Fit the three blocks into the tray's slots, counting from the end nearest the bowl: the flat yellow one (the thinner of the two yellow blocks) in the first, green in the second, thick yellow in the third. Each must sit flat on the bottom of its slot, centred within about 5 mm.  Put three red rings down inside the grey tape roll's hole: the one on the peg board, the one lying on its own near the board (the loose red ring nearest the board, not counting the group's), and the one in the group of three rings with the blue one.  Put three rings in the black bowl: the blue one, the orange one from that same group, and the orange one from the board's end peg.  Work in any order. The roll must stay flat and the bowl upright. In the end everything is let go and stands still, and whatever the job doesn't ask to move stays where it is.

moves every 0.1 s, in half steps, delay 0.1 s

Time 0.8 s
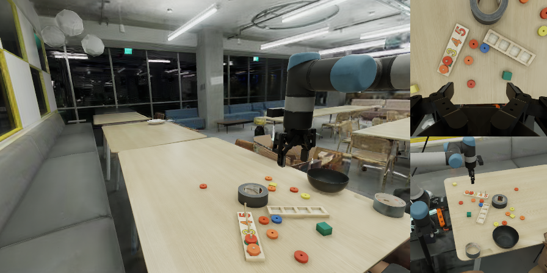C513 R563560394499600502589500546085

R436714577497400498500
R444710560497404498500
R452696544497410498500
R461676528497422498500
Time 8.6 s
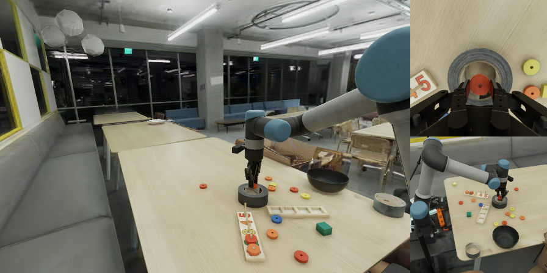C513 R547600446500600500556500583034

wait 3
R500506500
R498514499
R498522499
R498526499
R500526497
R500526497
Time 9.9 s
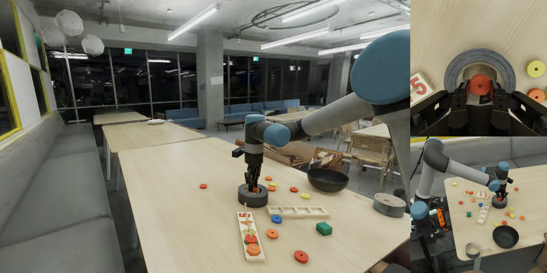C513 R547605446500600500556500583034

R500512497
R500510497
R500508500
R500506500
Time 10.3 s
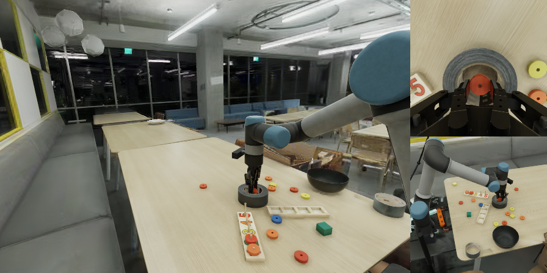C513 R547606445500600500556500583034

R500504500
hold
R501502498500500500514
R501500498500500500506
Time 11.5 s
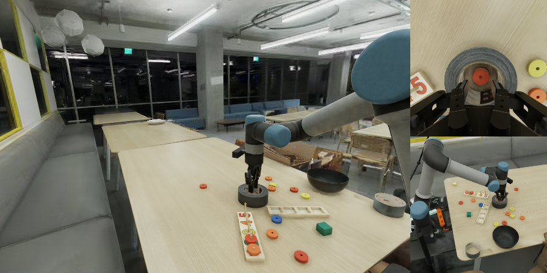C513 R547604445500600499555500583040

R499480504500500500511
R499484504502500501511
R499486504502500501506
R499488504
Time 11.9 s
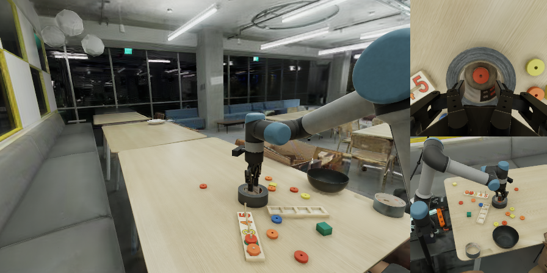C513 R547603445500600499555501583051

R499490504
R499492502
R499496502
hold
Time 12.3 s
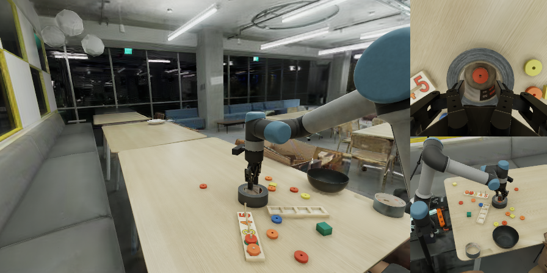C513 R547602445500600500555500583051

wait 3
R503500487500502500500
R504492452500506500500
R508484400500510500500
R516478341500516500500
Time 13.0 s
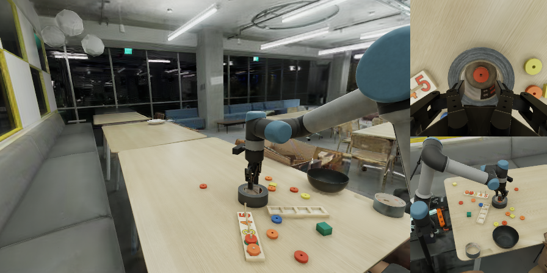C513 R547601444500600500556500583051

R524478284500520500500
R536484238498524499500
R533492286498520499500
R544506267498522499500
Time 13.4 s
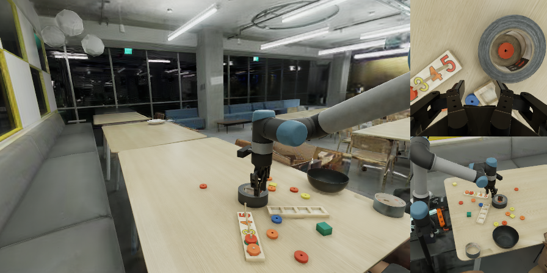C513 R550598421500600500562500578051

R555520260500522500500
R567536247500524500500
R555534300500518500500
R558542312500518500500
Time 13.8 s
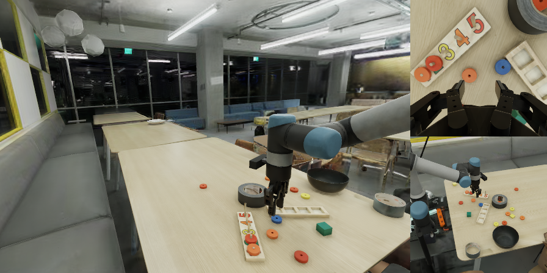C513 R556599393500600500569500572051

R551544340500516500500
R543540372500512500500
R532530409500508500500
R520522445
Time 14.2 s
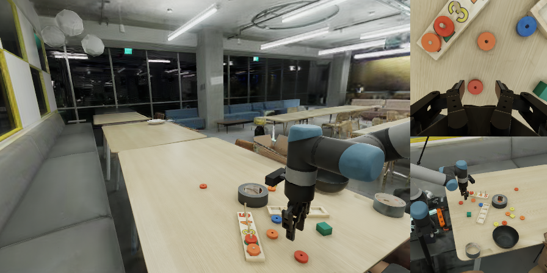C513 R562603373500600500574500567051

R511514468
R507508485
R504506491
R502504494
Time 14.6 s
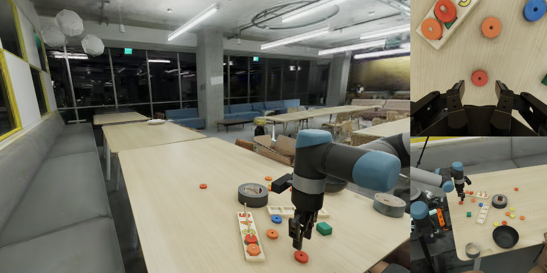C513 R564605368500600500575500566051

R501504496
hold
hold
hold
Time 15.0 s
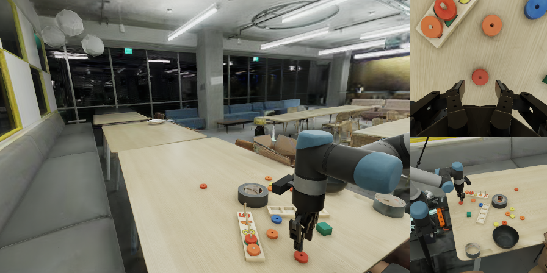C513 R564605368500600500575500566051

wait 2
R499512502
R499522502
R499532502
R500538500
R500534500
R502534501
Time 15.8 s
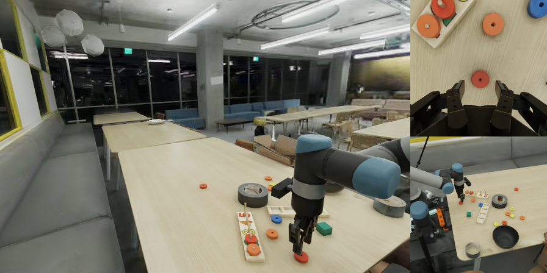C513 R564608368500600500575500566051

R502532501
R500526500
R500524500
R500522500
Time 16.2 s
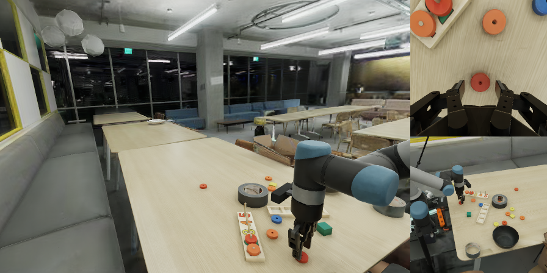C513 R564612368500600500575500566051

R500520500
R500518500
R503514500
R503508500
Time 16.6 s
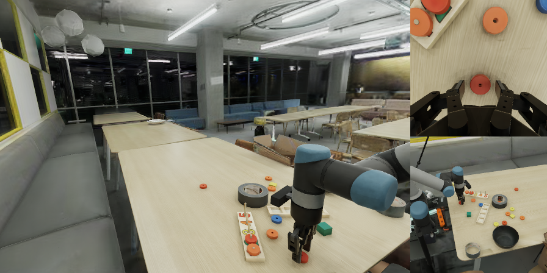C513 R564615368500600500575500566051

R503506500
R500502500
hold
hold
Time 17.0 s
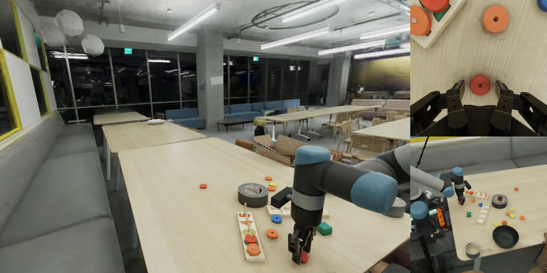C513 R564615368500600500575500566051

R500500500500500500460
R500498500500500500460
R500498500500500500460
R500496500
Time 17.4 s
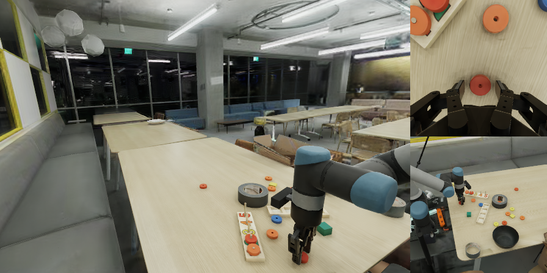C513 R564615368500600500575500566047

R500496500500500500460
R500494500500500500467
R499488502500500500467
R500480503500500500467
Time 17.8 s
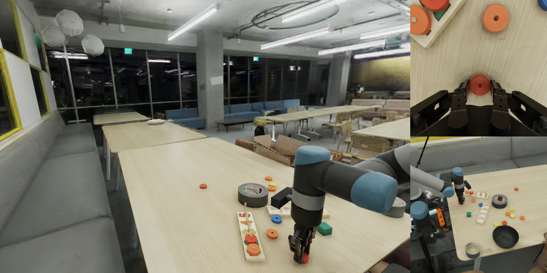C513 R564615368500600500575500566034

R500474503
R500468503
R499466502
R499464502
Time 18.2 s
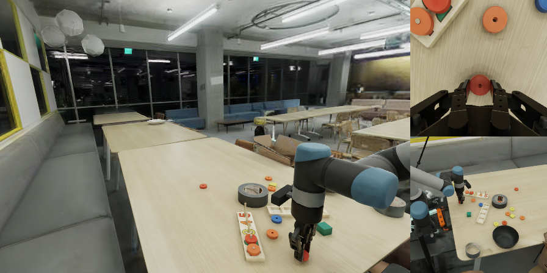C513 R564613368500600499575500566034

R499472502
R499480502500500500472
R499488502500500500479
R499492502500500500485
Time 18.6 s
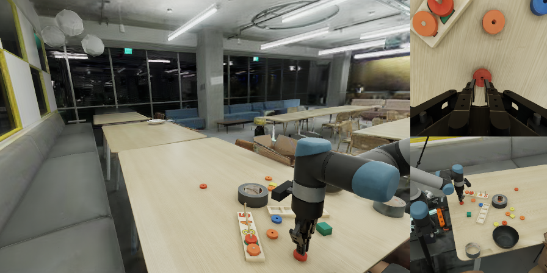C513 R564610368500600499575500566012

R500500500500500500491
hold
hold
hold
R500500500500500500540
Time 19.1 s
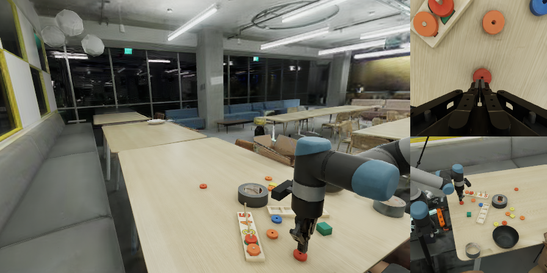C513 R564609368500600499575500566002

R500500500500500500540
R500500500500500500540
R500500500500500500540
R500500500500500500540
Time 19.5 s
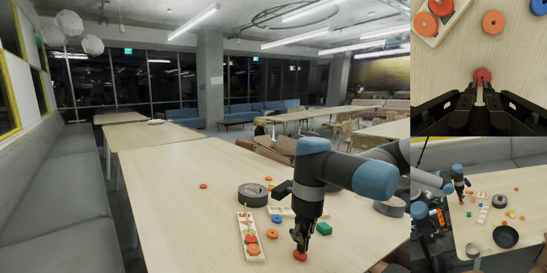C513 R564609368500600499575500566017

R500500500500500500526
R500500500500500500511
R500500500500500500509
R500500500500500500506
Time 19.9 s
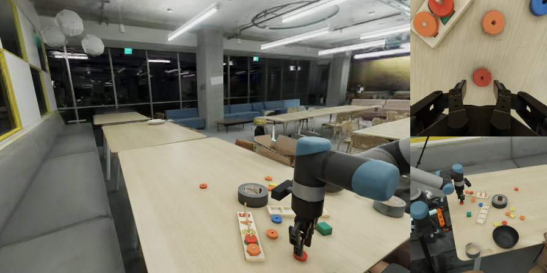C513 R564609368500600499575500566048

hold
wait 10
R500506507
R499512514
R499520514
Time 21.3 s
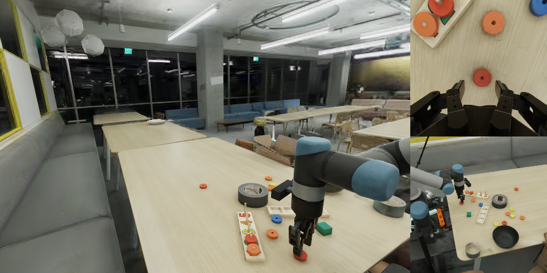C513 R564610368500600499575500566051

R499526512
R500524507
R500524503
R502524501
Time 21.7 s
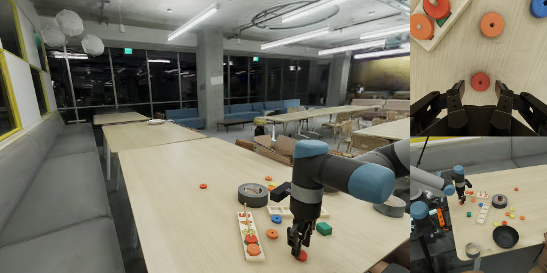C513 R564612369500600499575500566051

R502522501
R502520501
R502514501
R500508500
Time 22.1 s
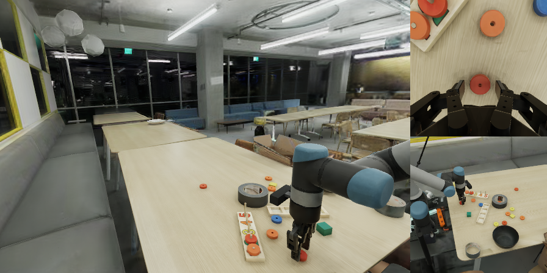C513 R564615369500600499575500566051

R500504500
hold
hold
hold
R501500498500500500460
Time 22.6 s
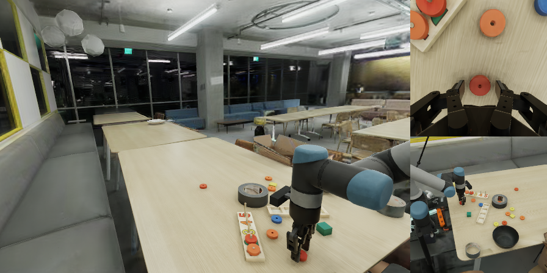C513 R564615370500600499575500566051

R500500500500500500460
R500498500502500501460
hold
R500496500502500501460
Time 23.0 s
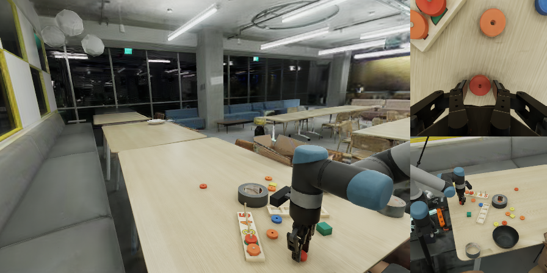C513 R564615369500600499575500566038

R500496500500500500467
R500488500500500500467
R500482500500500500467
R500474500
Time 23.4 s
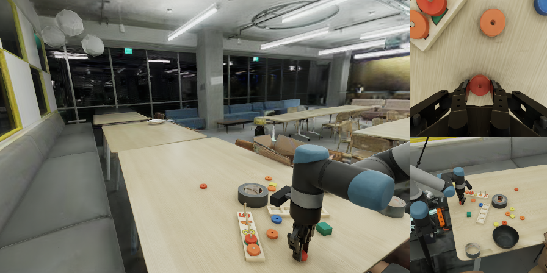C513 R564615369500600500575500566034

R500470503
R500466503
R499464504
R498472503
